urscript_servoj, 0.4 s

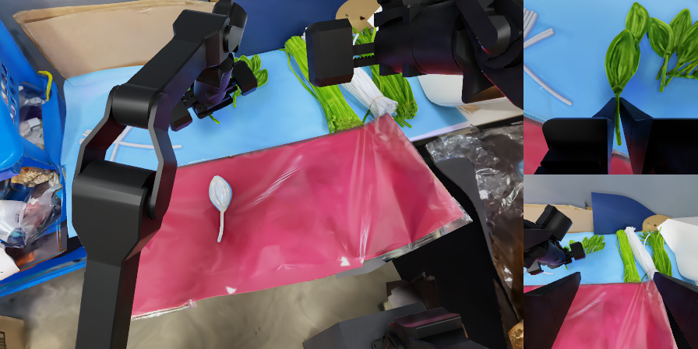R joints 0 69 74 -45 -1 0, 348 -198 305, 76 1 -65, 1 -100 0, 86. L joints -26 143 128 -61 -16 -47, 507 10 61, 33 15 -93, 40 -91 -1, 3. Camera 37 5 581, 49 -12 -86, -22 -98 1
servoj([-0.0045, 1.2063, 1.2914, -0.7874, -0.0152, -0.0070]) # right
rq_move(0) # right
servoj([-0.4490, 2.4900, 2.2258, -1.0597, -0.2866, -0.8263]) # left
rq_move(247) # left

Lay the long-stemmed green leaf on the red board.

servoj([-0.4432, 2.0428, 1.4821, -0.7532, -0.2422, -0.7178]) # left
rq_move(255) # left
